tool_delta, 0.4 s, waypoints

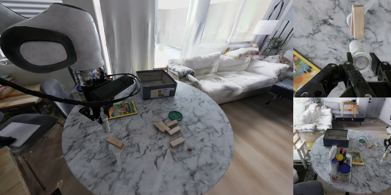R -169 322 308, -1 100 0, -50 0 -87, 34. Camera 505, 1 58 82, 100 -1 0

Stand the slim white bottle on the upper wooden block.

R508515498501502490466
